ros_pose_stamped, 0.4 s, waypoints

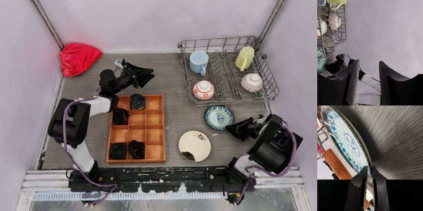R 230 -335 21, 61 37 -70, -61 -34 -71, 6. L 403 41 248, 57 -82 5, 3 8 100, 30. Camera -170 -5 965, 49 1 -87, -1 -100 -2
right_pose: {position: {x: 0.2300, y: -0.3355, z: 0.0213}, orientation: {x: -0.797, y: 0.464, z: -0.187, w: 0.339}}
right_gripper: {position: 0.0057}
left_pose: {position: {x: 0.4029, y: 0.0413, z: 0.2476}, orientation: {x: 0.650, y: 0.228, z: 0.190, w: 0.700}}
left_gripper: {position: 0.0300}

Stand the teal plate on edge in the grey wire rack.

right_pose: {position: {x: 0.2105, y: -0.3348, z: 0.0433}, orientation: {x: -0.791, y: 0.448, z: -0.203, w: 0.363}}
right_gripper: {position: 0.0000}
left_pose: {position: {x: 0.4030, y: 0.0413, z: 0.2473}, orientation: {x: 0.650, y: 0.228, z: 0.190, w: 0.700}}
left_gripper: {position: 0.0299}
